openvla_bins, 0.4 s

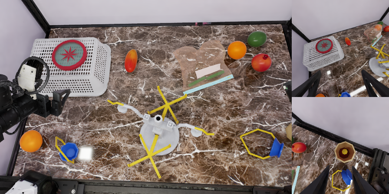R 492 63 654, 62 6 78, 37 86 -36, 52. L -267 -27 647, 34 -45 83, 93 32 -21, 94. Camera 850, -7 -41 -91

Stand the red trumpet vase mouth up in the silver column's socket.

128 128 127 128 128 129 140 128 128 128 128 128 128 255
